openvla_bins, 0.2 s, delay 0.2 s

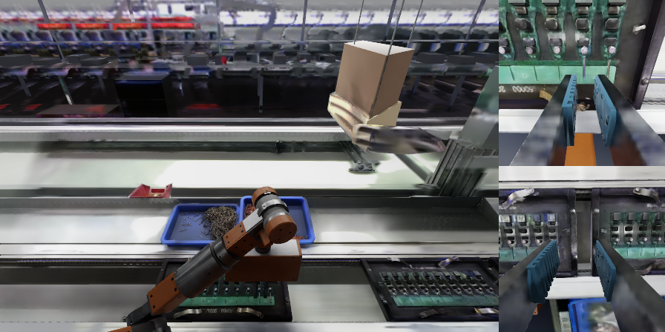R 682 236 556, 0 68 73, 100 -1 0, 33. L 26 303 576, -1 85 53, 100 0 1, 14. Base. Camera 607, 0 -85 -53

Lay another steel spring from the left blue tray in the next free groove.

128 128 128 128 128 128 97 108 102 132 126 152 143 40 128 128 128
